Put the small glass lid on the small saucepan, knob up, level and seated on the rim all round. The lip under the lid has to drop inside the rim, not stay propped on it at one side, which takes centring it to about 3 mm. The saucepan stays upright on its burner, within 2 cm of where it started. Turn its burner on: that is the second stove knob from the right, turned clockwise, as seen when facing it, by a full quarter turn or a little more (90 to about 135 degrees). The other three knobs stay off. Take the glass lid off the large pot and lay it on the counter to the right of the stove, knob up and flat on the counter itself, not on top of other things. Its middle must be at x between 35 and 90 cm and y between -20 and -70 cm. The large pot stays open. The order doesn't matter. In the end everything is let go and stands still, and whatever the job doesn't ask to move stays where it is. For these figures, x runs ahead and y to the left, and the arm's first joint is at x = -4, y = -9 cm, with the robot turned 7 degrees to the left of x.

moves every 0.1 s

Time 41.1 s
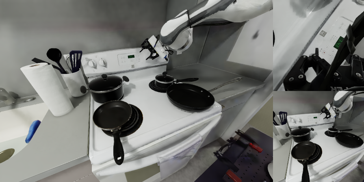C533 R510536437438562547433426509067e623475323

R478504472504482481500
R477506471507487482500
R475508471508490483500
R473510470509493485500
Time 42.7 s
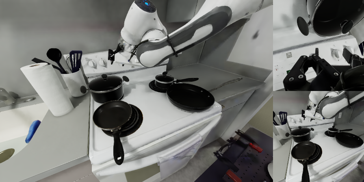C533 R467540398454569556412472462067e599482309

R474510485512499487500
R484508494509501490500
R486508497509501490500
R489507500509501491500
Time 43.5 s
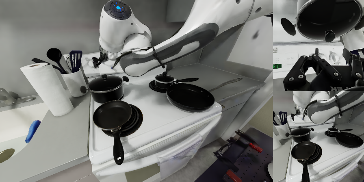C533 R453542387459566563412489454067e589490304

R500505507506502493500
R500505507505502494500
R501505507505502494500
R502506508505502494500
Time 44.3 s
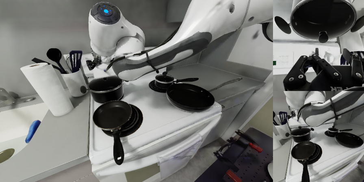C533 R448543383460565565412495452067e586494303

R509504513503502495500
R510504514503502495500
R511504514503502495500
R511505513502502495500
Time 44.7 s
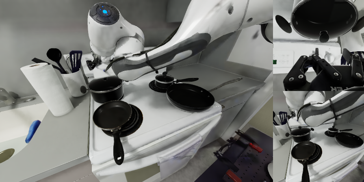C533 R449543385462564566412497452067e585494303

R509504511502502496500
R506503507
R503501504
R501501502
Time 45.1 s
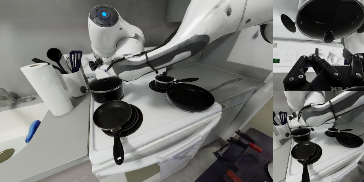C533 R451544387465564568411500454067e585495303

hold
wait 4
R495510505499498500500
R490520512499496500500
R486528517499495501500
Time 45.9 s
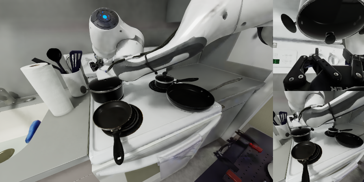C533 R451546389465565568412502453067e585496304

R484529518499494502500
R482526515499494503500
R485516509499495503500
R485511505498496503500
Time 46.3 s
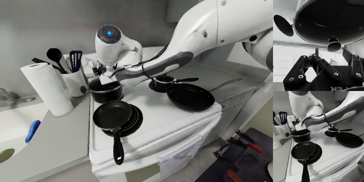C533 R449554394463565567413503450067e582503308

R486508502498496503500
R487507502498496503500
R488507502498496503500
R489508503498496503500
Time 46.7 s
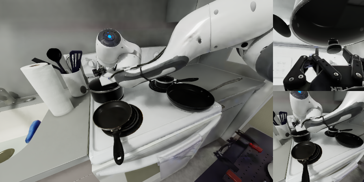C533 R447556396462565566414503449067e581506310

R489508502498496503500
R489508502498496503500
R489506501498496503500
R490504499498497503500
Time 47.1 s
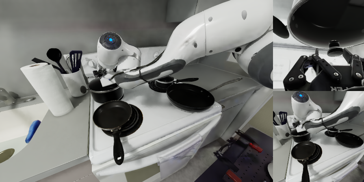C533 R446559398461565566415503447067e580508311

R491502498498497503500
R492500496498498503500
R493500496498498503500
R494500496498498503500
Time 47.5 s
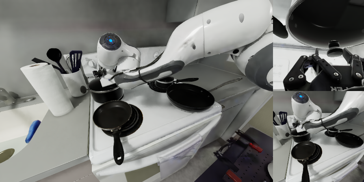C533 R445559398461564566415502447067e580510312

R494500496498498502500
R495500497498498502500
R497500498
hold
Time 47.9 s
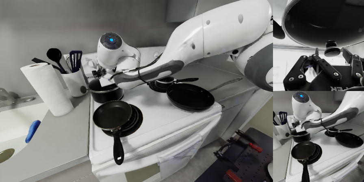C533 R444559397459565564416500446067e580510312

hold
hold
hold
hold
R500500500500500500460
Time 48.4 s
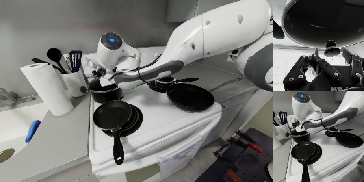C533 R444559397458565564416499446065e580510312

R501500500500500500460
R501500500500500500460
R501500500500500500460
R501500500500500500460
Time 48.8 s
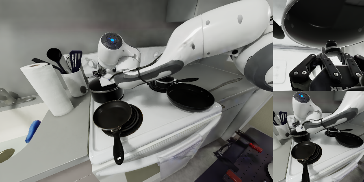C533 R444559397458565564416499446036e580510312

R501501499500500500464
R501501499500500500464
R501501499500500500464
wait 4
R501493499
R501485499
R508465500
R514446500
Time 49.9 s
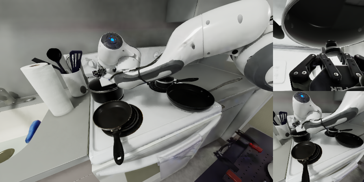C533 R444558397458565563416499445036e581509312

R528445504500504500490
R542449509500507499490
R551461512500510498490
R558473514500511498490
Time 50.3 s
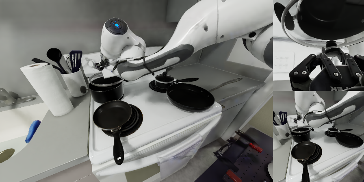C533 R451549399460565564415498448036e585500311

R561479515500512499490
R560481514501512499490
R559480513502512500490
R557479512502511501490
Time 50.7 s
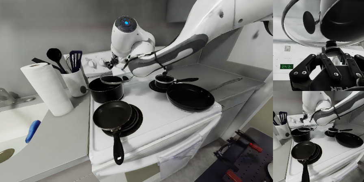C533 R466549405468567567410500457036e591490309

R555478511502511502490
R555477512502510502490
R555476512503510502490
R554476512503510502490
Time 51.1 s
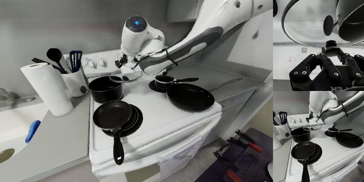C533 R481550409475567570406501466036e597483307

R553476512503510502490
R553476512502510502490
R551476512503510502490
R552476513503510502490
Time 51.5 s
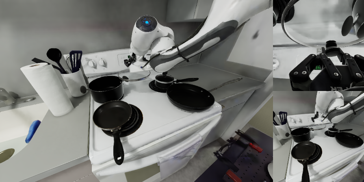C533 R495550414482567572403501475036e603478306

R552476514503510502490
R551476514503510502490
R551475514503511502490
R552475514503511502490
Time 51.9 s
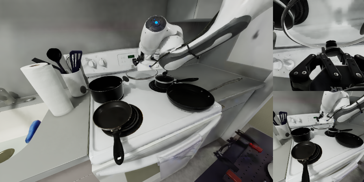C533 R509550418488567573401500483036e608474305

R551475514503511502490
R553475515504511501490
R554475516504511501490
R554475517504511500490
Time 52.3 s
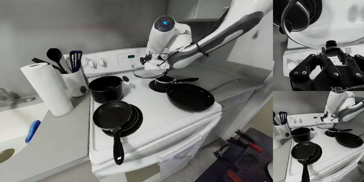C533 R522550422494567574400500492036e613471304

R554474517503512500490
R554474518503512500490
R552473518504512501490
R552474518504511501490
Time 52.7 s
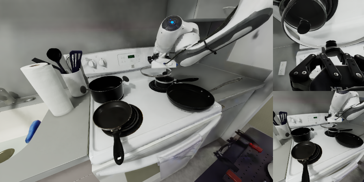C533 R536550427501568574400500501036e618468304

R553474519504511501490
R552474519504511500490
R552474520504511500490
R552474520505510500490
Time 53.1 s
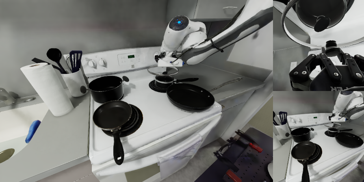C533 R550550432507568573400500509036e622467304

R551474520505509500490
R551475521505509500490
R551475521504508500490
R549475522504508500490
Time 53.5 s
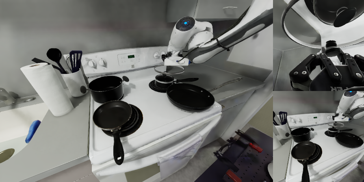C533 R565551437513568573401501517036e626466305

R548475522504507501490
R548475523505507501490
R546475524505506501490
R546475524505506501490
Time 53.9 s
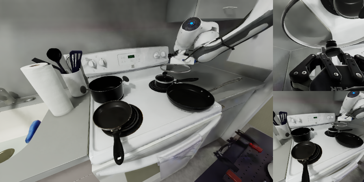C533 R579551442518567571403501524036e629465306

R546476525504506501490
R545476524504505501490
R545476525504505500490
R545476525504505500490
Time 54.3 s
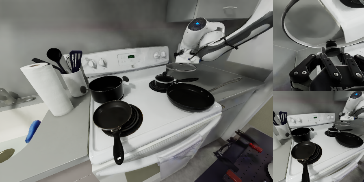C533 R592551448522567570405500530036e631465307

R544476526504505499490
R544477527504504499490
R545478528504504499490
R544479529504504499490
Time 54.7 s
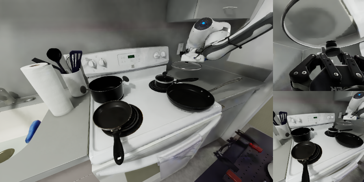C533 R606550453526567569407500535036e633465309

R544481530503505499490
R544481531503505499490
R542480532503505499490
R542479534504505498490
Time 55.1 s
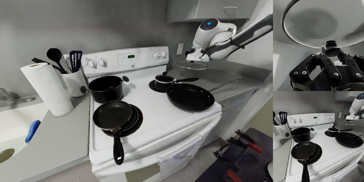C533 R619551457530568567409500541036e634466311

R543478536504505498490
R542478537504505498490
R542479538504505498490
R543480538504506498490
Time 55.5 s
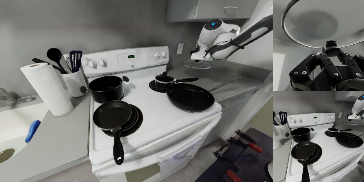C533 R632552463533568565411500546036e635468315

R542481538504506498490
R542486539504506498490
R541489539504506497490
R540492539504506497490
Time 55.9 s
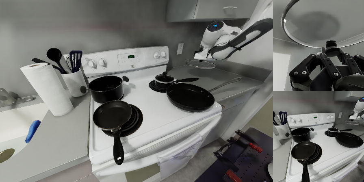C533 R645554468538568563415499552036e634471321

R537499539504505497490
R533504539504503497490
R531508538504502497490
R526513537504502497490
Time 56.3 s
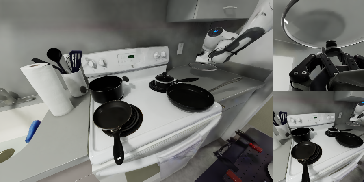C533 R655562474541568561417500556036e633476328

R521517535504502497490
R516517534504502497490
R510507530505502498490
R509503529505502498490
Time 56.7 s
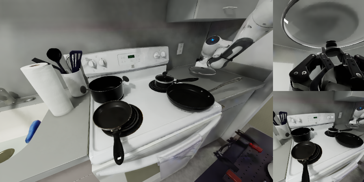C533 R660574478542568560417501556036e631482335

R508498527505502499490
R508495526505502499490
R508493525505502499490
R507492523505502499490
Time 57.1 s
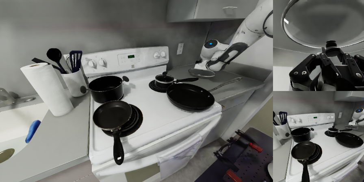C533 R662579480543568559418502557036e630486339

R506490522505502499490
R505489521505502499490
R504488521505501499490
R504488521505501499490
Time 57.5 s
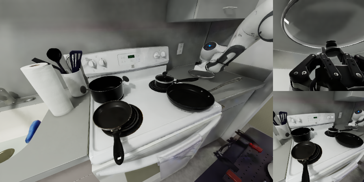C533 R663582481543568559418502558036e630488341

R505487521505501499490
R504485520505502499490
R504482519505501499490
R503482517505501499490
